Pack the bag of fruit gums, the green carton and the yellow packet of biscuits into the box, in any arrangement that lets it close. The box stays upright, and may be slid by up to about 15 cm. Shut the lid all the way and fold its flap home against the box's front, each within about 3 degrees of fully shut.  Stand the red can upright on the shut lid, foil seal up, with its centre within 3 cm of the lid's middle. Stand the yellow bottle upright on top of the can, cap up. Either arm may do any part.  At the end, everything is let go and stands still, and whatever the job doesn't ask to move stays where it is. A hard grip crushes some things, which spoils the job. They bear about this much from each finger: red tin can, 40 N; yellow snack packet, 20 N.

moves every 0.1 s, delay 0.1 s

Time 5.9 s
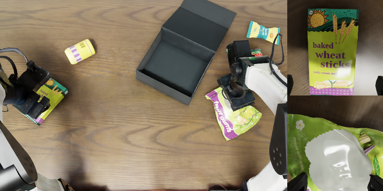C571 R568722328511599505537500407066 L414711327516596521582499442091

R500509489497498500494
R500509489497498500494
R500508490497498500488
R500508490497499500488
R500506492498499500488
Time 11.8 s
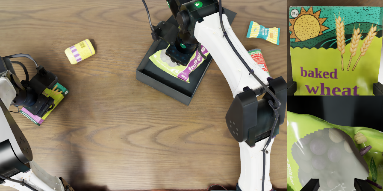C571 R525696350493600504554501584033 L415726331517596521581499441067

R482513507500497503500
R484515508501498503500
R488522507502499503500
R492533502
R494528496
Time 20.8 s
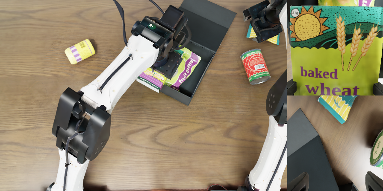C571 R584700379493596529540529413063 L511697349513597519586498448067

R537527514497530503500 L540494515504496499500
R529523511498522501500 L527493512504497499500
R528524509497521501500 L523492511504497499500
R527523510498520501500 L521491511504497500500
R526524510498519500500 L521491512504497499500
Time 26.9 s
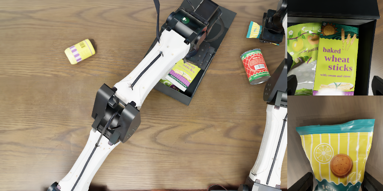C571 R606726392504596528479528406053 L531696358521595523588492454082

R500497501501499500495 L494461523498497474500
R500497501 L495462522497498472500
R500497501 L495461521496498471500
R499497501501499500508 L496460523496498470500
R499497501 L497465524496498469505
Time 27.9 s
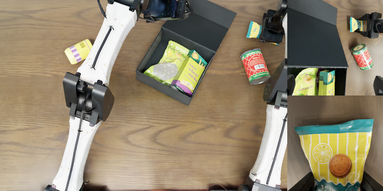C571 R606726392504596528479528406050 L523681383572565523569435468086

R500498500 L495512522485499473500
R500497500 L493512523484499473500
R500498500 L491517519482499474500
R500498500 L491526520480499475500
R500497500 L490532516480499477500
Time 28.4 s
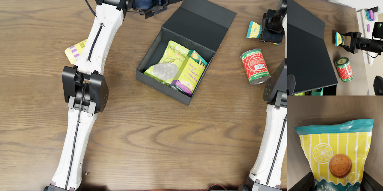C571 R606726392504596528480528406050 L521686396589541522545413478086

R500498500 L490539514479499478500
R500498500 L490545509479500481500
R500498500 L490547506479500484500
R500498500 L491543502481501488500
R500498501 L492539500483501490500
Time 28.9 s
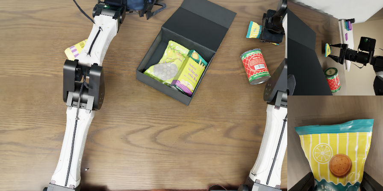C571 R606726392504596528480528406050 L520696405596518522521403488086

R501498501 L492533500486501492500
R501498501 L492530500488501493500
R501498501 L492529501490501495500
R500498501 L492524501492501496500
R500498501 L492514501495501496500
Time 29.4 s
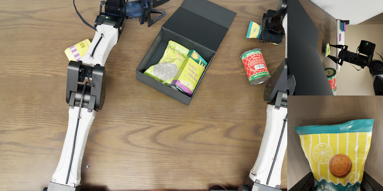C571 R606726392503596528480528406050 L519706406597512521512401499086

R501498501 L492507502498501496500
R501498501 L492505503499501496500
R501498501 L492508503498500497500
R500498501 L492511501498500497500
R500498501 L492509500
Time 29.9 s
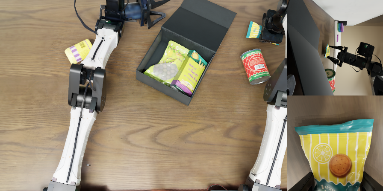C571 R606726392503596528480528406050 L519709407597508522508400502086

R500498501 L493507500
R501498501 L493509499
R501498501 L493509499
R500498501 L493509499
R500498501 L493510499
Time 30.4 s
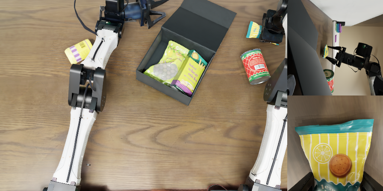C571 R606726392504596528480528406050 L519708408597506522506400501086

L496510499
L499509498
L501505498
L501500499
L501498499
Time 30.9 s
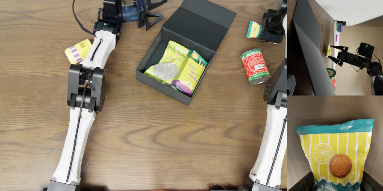C571 R606726392504596528480528406050 L517711407597507522506400503086

L501498499
L501498500
L502494501
L501492501
L501492501
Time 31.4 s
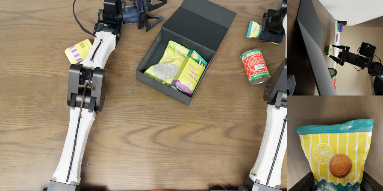C571 R606726392504596528480529406050 L517713407597507522506400504086

L501493501
L501493501
L501493501
L501494501
L501496500
L501497500
hold
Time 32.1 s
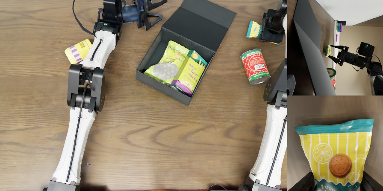C571 R606726392504596528480529406050 L517711407597507522506400503086

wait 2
R500495499
R500491497
R495482494500499500500
R490475490500497500500
R480478485498493500500
R471486482497489500500
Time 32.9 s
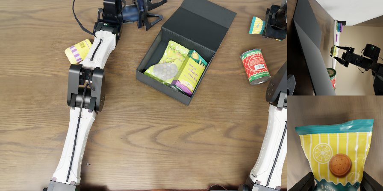C571 R605717391504595531481531407050 L517711407597507522506400503086

R461496482496484501500
R457500483496482501500
R457501483496481502500
R457500483497481502500
R457500483498481502500
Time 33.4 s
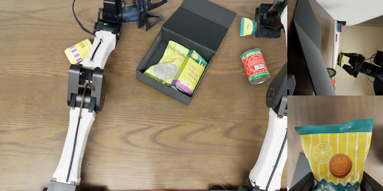C571 R591708385499595530499530405050 L517711407597507522506400503086

R456501483497480501500
R456502482497480501500
R456504482497480502500
R457505481496480502500
R457504482497480502500
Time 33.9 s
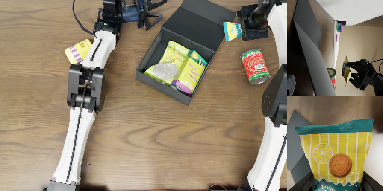C571 R575703380493595530522531407050 L517711407597507522506400503086

R456505480496480501500
R455506479496480501500
R456507478495480501500
R457507477495480502500
R457508477495480502500
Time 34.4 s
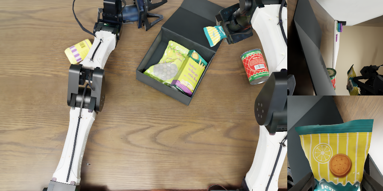C571 R558698375486595528544532416050 L517711407597507522506400503086

R457508478495480501500
R456509478495480501500
R456509478495480501500
R457509479496480501500
R458507479497480501500
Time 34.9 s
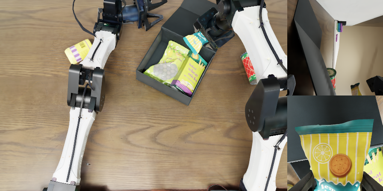C571 R542696368480595522564530429050 L517711407597507522506400503086

R457507480497480501500
R457507480496480501500
R458509482497482502500
R459509486498484502500
R464515487497488502500
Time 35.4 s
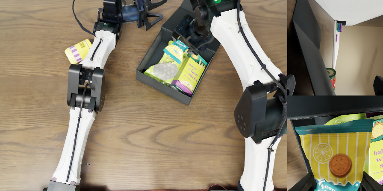C571 R525695361475596516579529447050 L517711407597507522506400503086

R468518489497492501500
R477526492496496501500
R484533495496498501500
R493545494494500500500
R498555491492501499500
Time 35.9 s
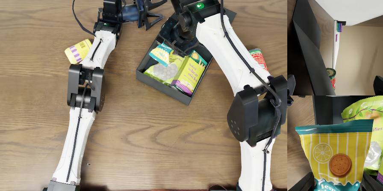C571 R515696360472594518584533456050 L517711407597507522506400503086

R499558489492501499500
R500559489491501499500
R500555487491501498500
R500551488491501498500
R500546487490501498516
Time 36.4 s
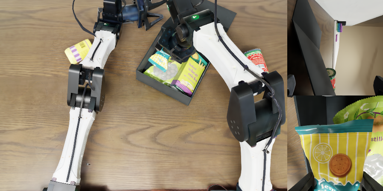C571 R515706361471594519583534457050 L517711407597507522506400503086

R501543487490501498516
R501538488491501498508
R501535487490501498500
R501525488490501498500
R501515488490501498500
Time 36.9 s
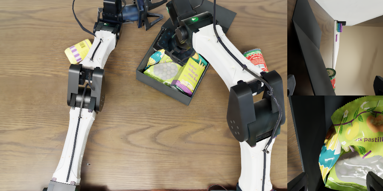C571 R515707360471594518584534457065 L517711407597507522506400503086

R499502492492501499500
R497492498495501500500
R496494498496501500500
R497499498496501500500
R497507497495501500500
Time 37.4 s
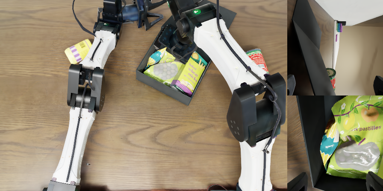C571 R516701358473595515584531455065 L517711407597507522506400503086

R497511498496501500500
R497515498496501500500
R497517497495501500500
R497517497495501500500
R497516497495501500500
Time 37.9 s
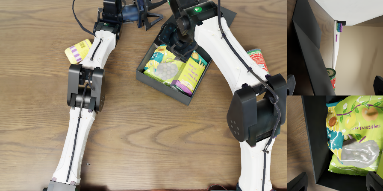C571 R515699358473595515584531455065 L517711407597507522506400503086

R497516497495501500500
R498516497496500500500
R498514498496500500500
R499509498
R500505499
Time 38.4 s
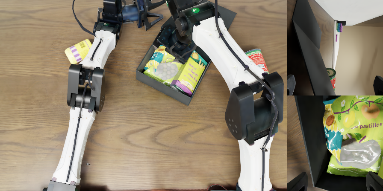C571 R515702358473595512584530454065 L517711407597507522506400503086

hold
hold
hold
R505499500500499499500
R510498500500498499500
R521495501500495498500
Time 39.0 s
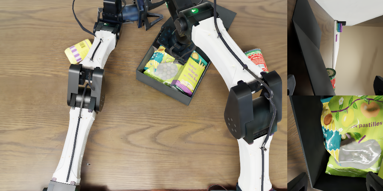C571 R515703357473596510584529453065 L517711407597507522506400503086

R530493502500491496500
R540491505501489496507 L501501500
R543489509502487496507 L501501499
R543492507502486495507 L506501497
R542494507502485495500 L511500494
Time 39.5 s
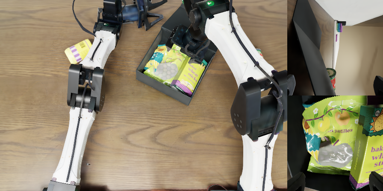C571 R527701356476597504588523459072 L517712407597507522506400503086

R543498506501484494505 L518496491
R545500506501484494500 L527493487
R547501506502484493505 L529491488
R548502506502484493500 L526492490
R548502505501484492505 L517489497501500501500
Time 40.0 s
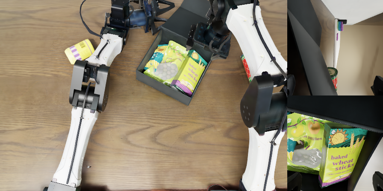C571 R545700357481598499595518474081 L525712402598507521507400502086

R548503505500484492500 L510484503502499501500
R548504505500484492505 L507477506508499502494
R548504505501484493500 L507466508515499502494
R549505504501484493500 L508462504522501503487
R549505503500484492500 L509461500526502503489
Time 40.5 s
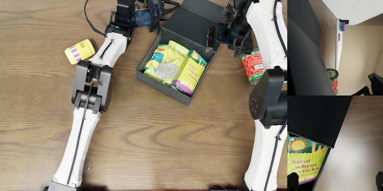C571 R560701358487599495598512487087 L527711403597510522510401500079

R548506502499484492500 L508458497530504504492
R548508502499484492500 L507457495532505504500
R548509502499484492500 L505462492532507504495
R549510501499485492500 L504470489531508505500
R547510501498485492500 L502477485529509505500
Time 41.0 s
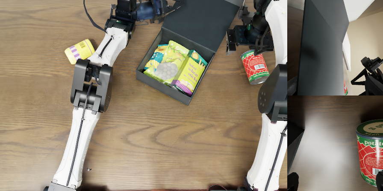C571 R577704359495600492600506503087 L529700403597508521515407467067

R545511501498486493500 L501479483529510505500
R536509500499488494500 L499478482529511504495
R528507499499490495500 L498476481530512504495
R518503499499493496500 L497477479530512503495
R512503500499495497500 L495478477530512503500
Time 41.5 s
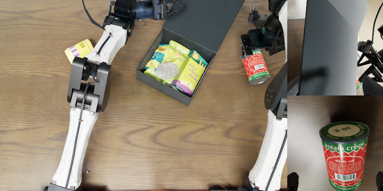C571 R589707358501599490599501515087 L528695400598509516517423438061

R509502500500497498500 L493479476530512502500
R509501501500498498500 L491478476531512502500
R509500500 L489479477531512502500
R509500501 L487480479531511501500
R508500501 L485483481531510501493
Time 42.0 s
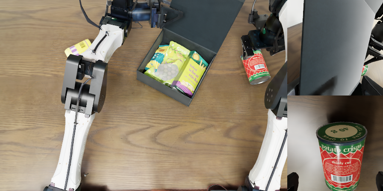C571 R590708359502599489598500518087 L527690392599509508512449415060

R505501500 L484488483530510501493
R502501500 L483494485530509501493
L482498485530509501500
L480504484529508501493
L479506483530508501495
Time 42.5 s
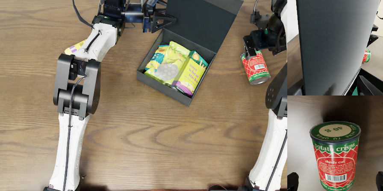C571 R592708359503599489598499518087 L521687386599511502503485401048

L477507481530507500500
L476508481531507500500
L478511481529505500500
L479514481528504500500
L483515484523502500500
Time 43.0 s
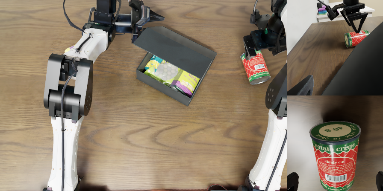C571 R592708359503599489598499518087 L514692379599513500498514401046

L485514487518501500500
L485509494512501500500
L483506499508500500500
L480501505506500499500
L478500507503501499500
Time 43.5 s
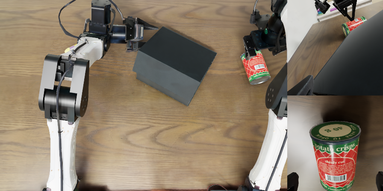C571 R592708359503599489598499518087 L509698375599514502497532405046

L483498506
L486492509506502498500
L488492508505503497500
L488494508503503497500
L488495508503503497500
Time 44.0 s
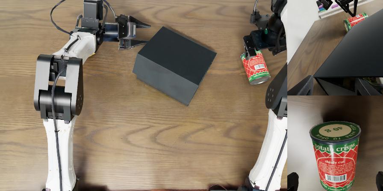C571 R592708359503599489598499518087 L504697377599516503498532405046

L490500506502502496500
L491504505501502496500
L491507504497502497500
L490507504496502498500
L491507506499502497500
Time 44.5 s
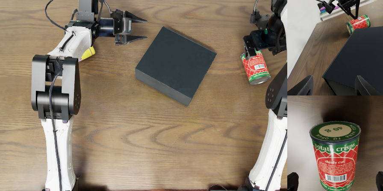C571 R592708359503599489598499518087 L501693378599516503498535406046

L494512504500502497500
L496517502497502497500
L497517502496502497500
L497517502496502497500
L497516502496502497500
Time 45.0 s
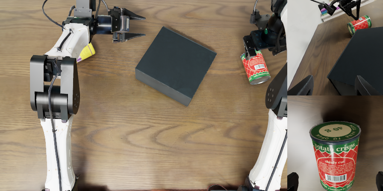C571 R592708359503599489598499518087 L500691379599515503497538407046

L497514501496501498500
L497508500497501499500
hold
L500498501
hold
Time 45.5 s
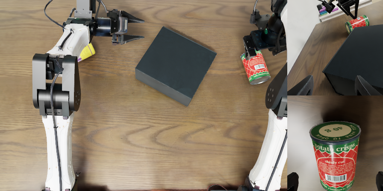C571 R592708359503599489598499518087 L499695380599513501496534406046

hold
hold
R500501498499500500500 L499501500497498500500
R501503497498500500500 L497501500494497501500
R501510495496499501500 L492503496484495502500
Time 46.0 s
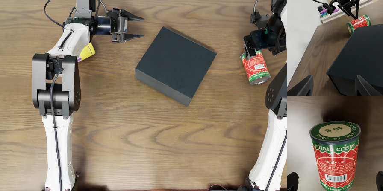C571 R592708359503599489598499518087 L499694380599512502497538407046

R502516494494499501500 L488502494477493503500
R502524492495500501500 L485499494475491503500
R503528492496500501500 L485494495474490504500
R503526494 L485488495474489504500
R504522496 L485481496475489504500
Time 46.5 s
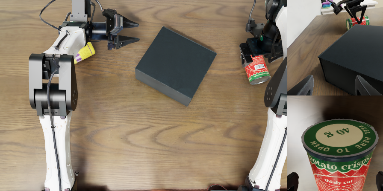C571 R592717356502598482598501518087 L494700380599516505503510401046

R504515497 L485479496475488504506
R504508498 L485481496475488504506
R504502500 L485485495474487503506
R504499501 L484487494474487503500
R504498501 L484487494474487503500
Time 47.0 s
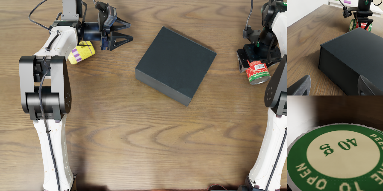C571 R592723354502598481598502518087 L487699379597522512518475405053

R504497501 L484486495474487502500
R504497501 L485486495475487502506
R504497502 L485487494475486502506
R504496502502499500495 L484488493475486502505
R502496501502499500495 L484488493474486501500
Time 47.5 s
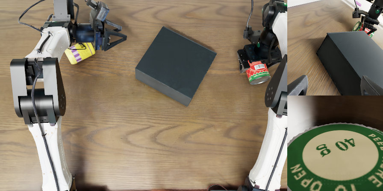C571 R592724354502598481598502518086 L482699378594528517530450419059

R501496501501499500490 L484488494475485501500
R500495501501500499490 L484489494475485501500
R500494502502500499490 L484489493475485501505
R500494503502500499490 L484489493475485500505
R500494502501500499490 L484489493476485500505
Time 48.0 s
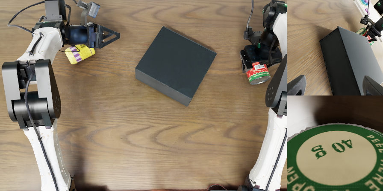C571 R593724354502598481598502519070 L475700377591534523541427445063

R500494502501500500490 L484490493475484500500
R500494503502500499495 L484490493476484500500
R500494503502500499495 L484490492476484500500
R500495502501500500495 L484491492476483500506
R500495502501500500505 L484491492476483500506
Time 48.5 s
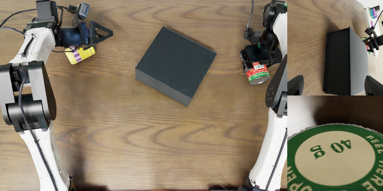C571 R593724354502598481598502519069 L468702376587541527546414481069

R500496503 L484491492476483500505
R500496503 L484491492476483499500
R500496503 L484491493477482499500
R500497503 L484490493478482499500
R500498502 L484490492477482499505
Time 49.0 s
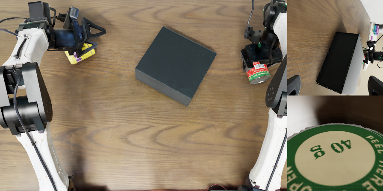C571 R593723355502598482598501519069 L463703374583547530545412513074

L484492492477482499505
L483492493478481499505
L483491493478481500500
L483491492478481499500
L483491493479480499500
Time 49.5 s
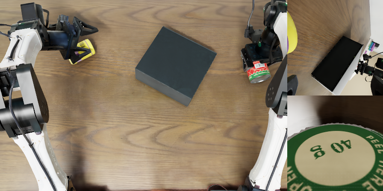C571 R593723355502598483598501519069 L456705371578554531534421550080

L483490494479480499500
L483490493479480499500
L483491493479480499505
L482491495480479500505
L482490495480479500500
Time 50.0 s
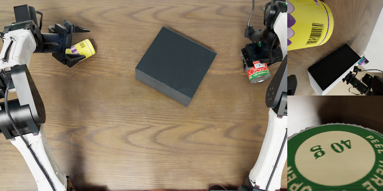C571 R593723355502598483598501519069 L450707369573560532518437576084

L482489496481479500500
L482488497482478500500
L481488498482478500500
L481488497482478499500
L480488498482478500500
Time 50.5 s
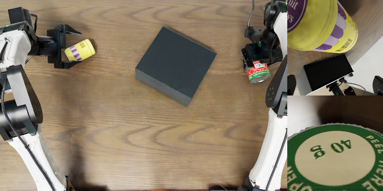C571 R593723355502598483598501519069 L446710366569565532498458591084

L480488499483478500500
L481490499482477500500
L481493498482477500500
L482494498484479500500
L485494499487482501500
